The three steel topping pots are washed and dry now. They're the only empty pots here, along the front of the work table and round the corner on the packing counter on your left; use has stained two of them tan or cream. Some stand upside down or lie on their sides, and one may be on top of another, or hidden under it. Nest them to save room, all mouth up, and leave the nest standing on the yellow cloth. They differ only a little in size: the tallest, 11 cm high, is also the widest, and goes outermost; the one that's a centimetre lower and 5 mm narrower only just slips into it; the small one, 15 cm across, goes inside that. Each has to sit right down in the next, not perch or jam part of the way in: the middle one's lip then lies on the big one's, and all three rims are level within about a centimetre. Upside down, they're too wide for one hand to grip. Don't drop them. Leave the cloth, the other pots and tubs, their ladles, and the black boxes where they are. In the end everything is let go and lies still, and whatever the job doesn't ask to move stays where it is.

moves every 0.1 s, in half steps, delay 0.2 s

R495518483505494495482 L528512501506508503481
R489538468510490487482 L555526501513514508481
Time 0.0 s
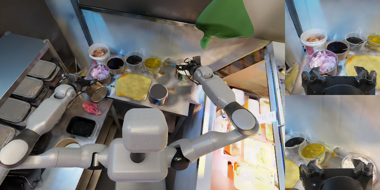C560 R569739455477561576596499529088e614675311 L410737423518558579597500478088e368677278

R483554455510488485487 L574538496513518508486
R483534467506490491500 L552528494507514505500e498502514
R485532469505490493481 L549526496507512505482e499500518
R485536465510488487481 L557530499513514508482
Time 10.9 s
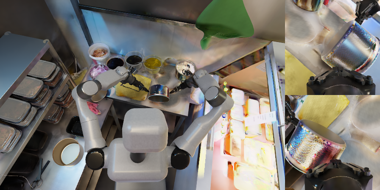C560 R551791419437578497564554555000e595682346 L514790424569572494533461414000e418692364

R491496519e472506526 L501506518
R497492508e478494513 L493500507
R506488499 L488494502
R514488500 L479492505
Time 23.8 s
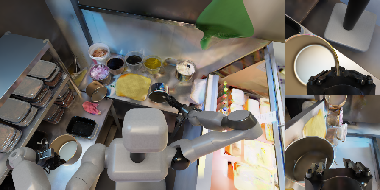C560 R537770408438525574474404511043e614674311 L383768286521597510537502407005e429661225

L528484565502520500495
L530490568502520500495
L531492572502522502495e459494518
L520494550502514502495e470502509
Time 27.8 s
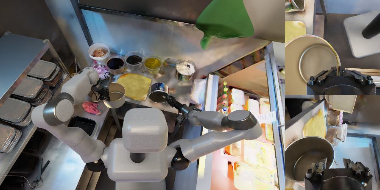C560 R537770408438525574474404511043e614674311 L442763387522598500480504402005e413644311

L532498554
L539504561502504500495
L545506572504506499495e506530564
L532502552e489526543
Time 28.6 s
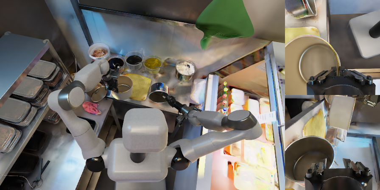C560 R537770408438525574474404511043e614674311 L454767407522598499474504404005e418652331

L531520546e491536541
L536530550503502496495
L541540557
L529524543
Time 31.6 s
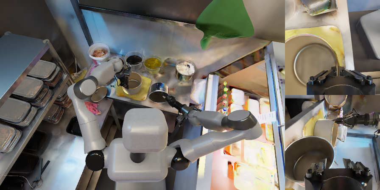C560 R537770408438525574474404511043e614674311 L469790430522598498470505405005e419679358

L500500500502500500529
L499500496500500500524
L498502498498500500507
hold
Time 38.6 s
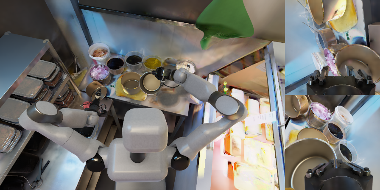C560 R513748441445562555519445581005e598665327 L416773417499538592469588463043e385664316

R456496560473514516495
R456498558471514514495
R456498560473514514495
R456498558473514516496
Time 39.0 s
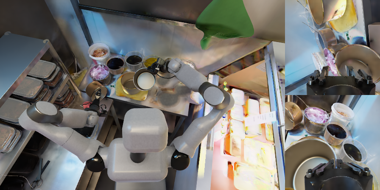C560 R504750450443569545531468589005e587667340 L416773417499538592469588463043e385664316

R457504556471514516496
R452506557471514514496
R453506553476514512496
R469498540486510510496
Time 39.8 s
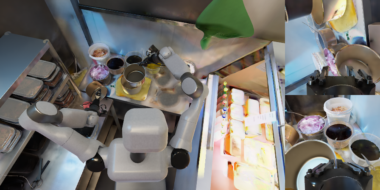C560 R488757464438573528547506588005e568680361 L416773417499538592469588463043e385664316

R481498517499502504496
R486498514499504504496
R486494512
R486494512500502502496
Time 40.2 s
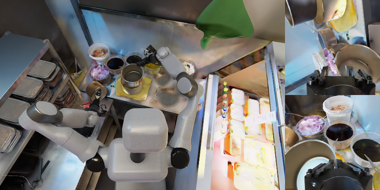C560 R484760466437573527548510587005e564684364 L416773417499538592469588463043e385664316

R486496514498502502496
R486496512
R492492511
R495488507
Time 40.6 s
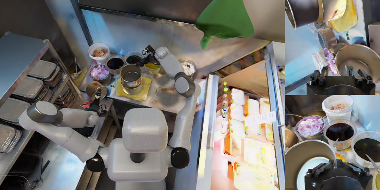C560 R482762467437573526549512586005e561686365 L416773417499538592469588463043e385664316

R495486507
R495486505
R495486505
R495486505
R499488506
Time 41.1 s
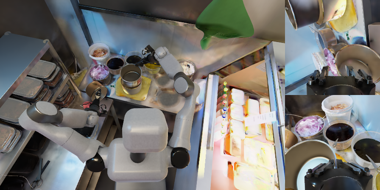C560 R482762468437573526549512586005e561687366 L416773417499538592469588463043e385664316

R499492504
R500496502
hold
hold
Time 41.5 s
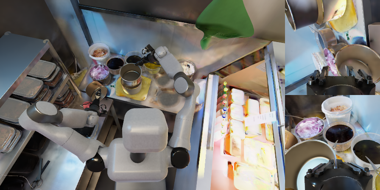C560 R481761469436573526549512586005e561687366 L416773417499538592469588463043e385664316

hold
R501522496491500505496
R503546492485500508496
R505566495489500504496
R504566499
R502558500
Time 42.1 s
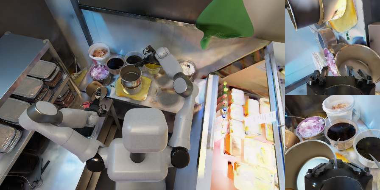C560 R481766468434572522549518585005e560691368 L416773417499538592469588463043e385664316

R502554498
R503546496
R502528498
R500522498
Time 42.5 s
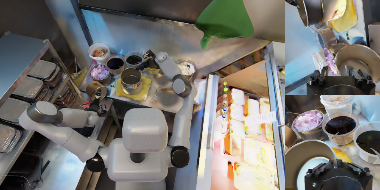C560 R481776468434572522549519585005e560696369 L416773417499538592469588463043e385664316

R500524498
R502524498
R502524498
R502522498
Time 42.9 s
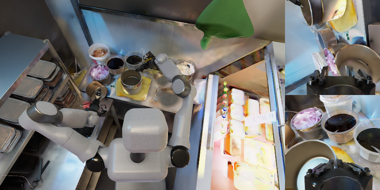C560 R481780468434572522549519585005e560698370 L416773417499538592469588463043e385664316

R502522498
R502520498e510518504
R502516498e510516502
R502508498
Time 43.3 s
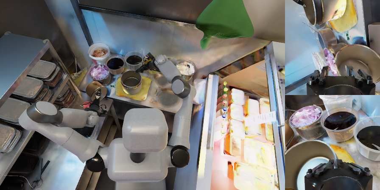C560 R481783468434572522549519585005e560699371 L416773417499538592469588463043e385664316

R502504498
R502504498
R502504498
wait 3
R500502500498500500530
R500502500498500500530
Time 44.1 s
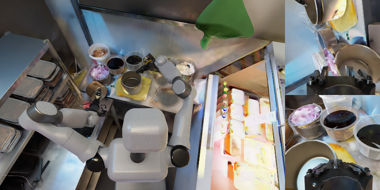C560 R481784468434572522549519585005e561701371 L416773417499538592469588463043e385664316

R500500502500500500524
R500502498500500500507
hold
hold
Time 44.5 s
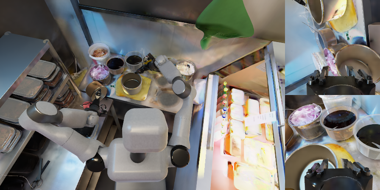C560 R482784468434572521549520585033e561701371 L416773417499538592469588463043e385664317

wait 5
R517476493 L499508516
R535454485 L499516534500498500500
R545440483 L497520544e535502558
R542452468502500502500 L499520544e549494563
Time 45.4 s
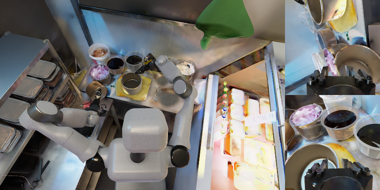C560 R484781467434572521549520585033e563699370 L416774418498538592469588463043e386664319

R540462456501498504500 L499520542
R541466450501498504500 L497520542500498500500
R537466447501498504500 L498516536e540502543
R537466445503498505500 L499510530e550492543
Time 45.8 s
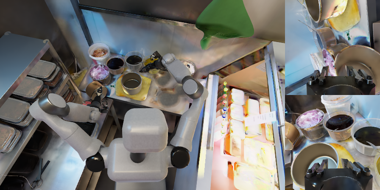C560 R493771461432570523549520585033e574690363 L415779427498538592470588463043e392665329

R537470445503496505500 L498510526
R522484465 L495508515
R522484465e525478470 L498504512e529494519
R530476454501498504500e537474457 L500504512e539492522
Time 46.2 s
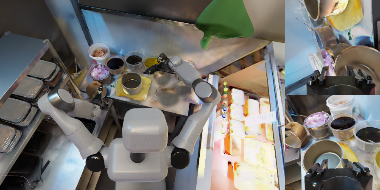C560 R501764452430567524547519586033e586684354 L415781432497538592470588463043e398666336

R538466453503500507500 L498504514
R522482465 L496504510
R515486470 L497502506500500500460
R517486472502498500500 L500500502500500500460e527492510
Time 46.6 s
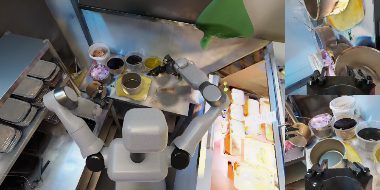C560 R507758444427564524546520586033e593680347 L415782434497538592470588463043e403665339

R520486477 L500500502500500500467e533490511
R514490478502498502500 L500500500500500502487
R511492482 L496504497498500500492
R510496485 L498504498498500500492
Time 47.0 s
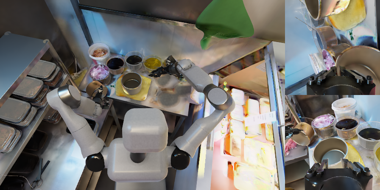C560 R510755440427564524546519587033e597679342 L415781435497538593470588463009e407664340

R508496487 L498504498498500500492e521496509
R508496487 L498504498e525496510
R508496487500500502500 L498504498
R508496489 L498504498
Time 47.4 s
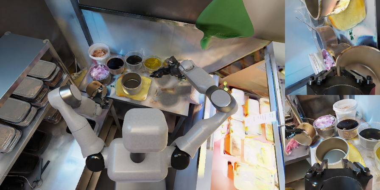C560 R512753437426563524545519587033e600678339 L415781435497538592470588463008e408664341

R505500493 L498504498
R501500496 L498504498
R501502496 L498504498
R500504498 L498504498
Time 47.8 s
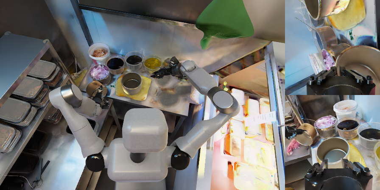C560 R513752436426562525545520587033e601678337 L415781435498538592470588463008e409663340

R500504498 L498504498
L498504498
L498504498
L498504498
L498504498
L498504498
L498504498
L498504498
L498504498
L498504498
L498504498
L498504498
L498504498
L495488493493498493492
L492472489488496486492
L488446486483494479492
L487426492481494477493
L496408514486494475493
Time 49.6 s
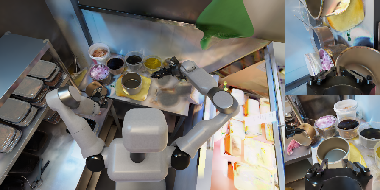C560 R513753436426562524545520587033e602678337 L414780432499547589477586454008e409658334

L503402533486492473493
L510402548486494471493
L517400557488494472493
L519406560488492474493
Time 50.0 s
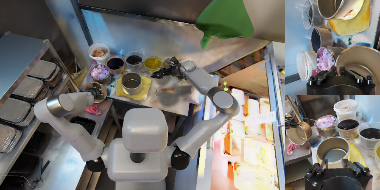C560 R513753436426562524545520587033e602678337 L415769431505562579497579438008e409648318

L523408558488492474493
L525418557486494473493
L529426557486494473493
L535442556486492471493
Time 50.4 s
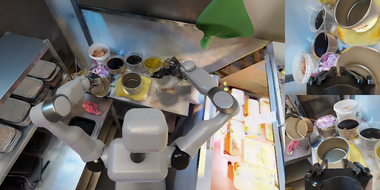C560 R513753436426562524545520587033e602678337 L419756438514571569516567427008e408647314

L542454555486492471493
L550468553484492473493
L556476554484492473493
L562486553484492473493
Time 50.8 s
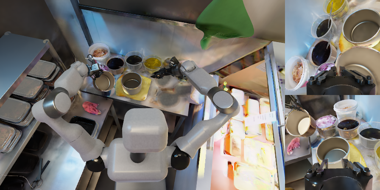C560 R513753436426562524545520587033e602678337 L427749446526577559533550420008e406651321

L565492551484492473493
L567494549484492473493
L567496547484492473493
L567498547484494473493
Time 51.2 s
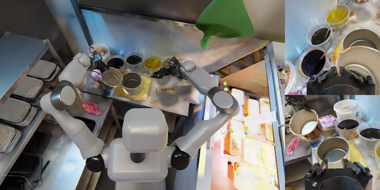C560 R513753436426562524545520587033e602678337 L439750453538579548547529416008e407658333

L570502546484492473493
L570504546486492475493
L571506540487494478493
L555504533491496482493
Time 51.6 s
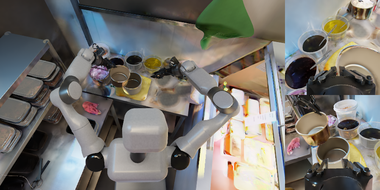C560 R513753436426562524545520587033e602678337 L451752459551577539555505417008e409667344

L546504528496498489493
L541504525499498494493
L541502521501498494493
L534500518
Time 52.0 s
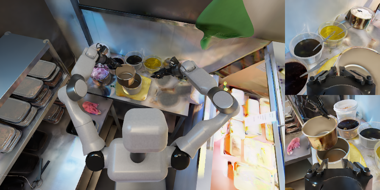C560 R513753436426562524545520587033e602678337 L461755463558574534558492419007e412674352

L528498515503500496493
L528496513
L524496512500500498493
L524494514
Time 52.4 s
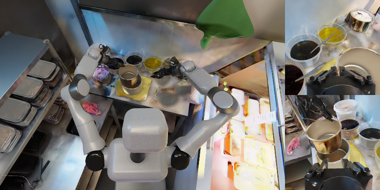C560 R513753436426562524545520587033e602678337 L465757465560572534559489420007e413677354

L524494514503500496493
L524494514e501510506
L518492511
L513488510
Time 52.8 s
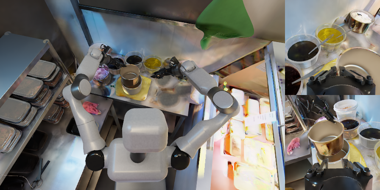C560 R513753436426562524545520587033e602678337 L468759466561572533559487420007e414679356

L507488509
L507488509
L507488509
L509490506
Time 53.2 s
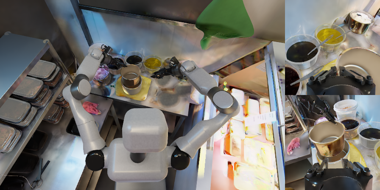C560 R513753436426562524545520587033e602678337 L469759466561572533559487420007e414680356

L508492503
L504496501
hold
hold
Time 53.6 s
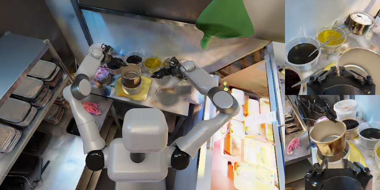C560 R513753436426562524545520587033e602678337 L470758467561571534559488420007e414679356

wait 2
L500524498
L498548498500500498493
L497568493
L495570495
L498542498
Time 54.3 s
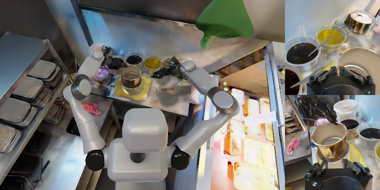C560 R513753436426562524545520587033e602678337 L470763467562570535558489420007e414681357

L498536498
L496536499
L496542497
L496528497
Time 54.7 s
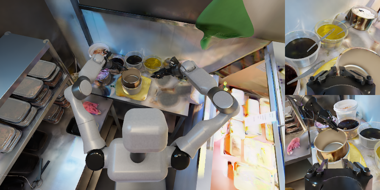C560 R513753436426562524545520587033e602678337 L470771467562570535558488420007e413685359

L496520499
L498520500e488516502
L496522499e488518502
L498520500
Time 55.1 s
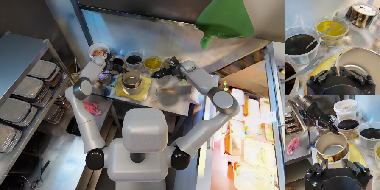C560 R513753436426562524545520587033e602678337 L470777467562571534558488420007e413687360

L498518500
L496518499
L496516501
L496514499
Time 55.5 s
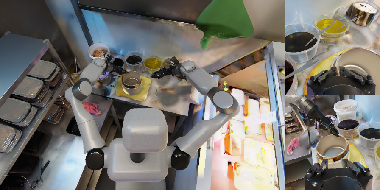C560 R513753436426562524545520587033e602678337 L470780467562570534558488420007e411690361

L496508499
hold
hold
hold
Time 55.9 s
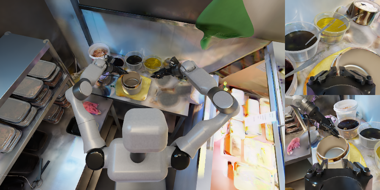C560 R513753436426562524545520587033e602678337 L470782467562571534558488420007e411690361

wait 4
L500500500500500500527
L500500500500500500527
L500500500500500500522
L500500500500500500506
hold
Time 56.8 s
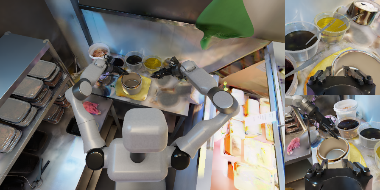C560 R513753436426562524545520587033e602678337 L470782467562570534558488420030e411690361

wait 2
L476466488
L451430476
L435408475
L440410472
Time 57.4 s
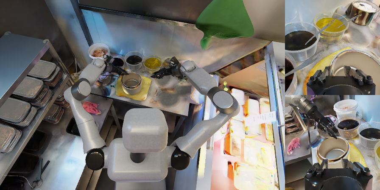C560 R513753436426562524545520587033e602678337 L467778465563570534558487420032e409688359

L442412470
L442410472
L464446484
L486482496
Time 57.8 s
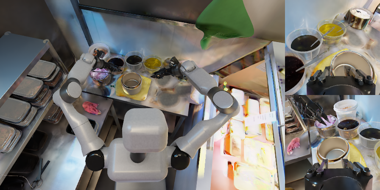C560 R513753436426562524545520587033e602678337 L455759459563570534558487420032e403678350

L499506496
L498506498
L498506498
hold
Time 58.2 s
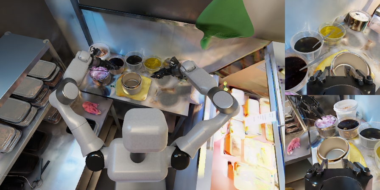C560 R513753436426562524545520587033e602678337 L453754458562570535558488420032e401676347

hold
hold
hold
hold
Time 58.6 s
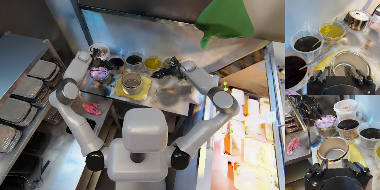C560 R513753436426562524545520587033e602678337 L452755458562570535558488420032e401676347

hold
hold
hold
hold
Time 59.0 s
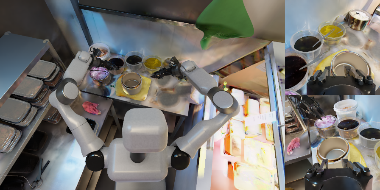C560 R513753436426562524545520587033e602678337 L452755458562570535558488420032e401676347

hold
hold
hold
hold
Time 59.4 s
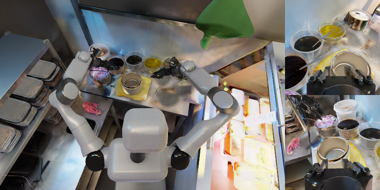C560 R513753436426562524545520587033e602678337 L452755458562570535558488420032e401676347

hold
